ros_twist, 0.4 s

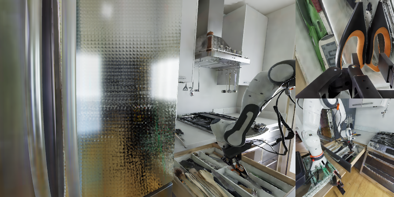R 451 -116 -88, -20 -41 -89, 28 85 -46, 32. Camera -46 730 429, 93 -35 -9, -35 -94 3

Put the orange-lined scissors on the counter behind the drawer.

twist: {linear: {x: -0.010, y: -0.012, z: -0.030}, angular: {x: 0.01, y: -0.01, z: -0.01}}
gripper: {position: 0.032}
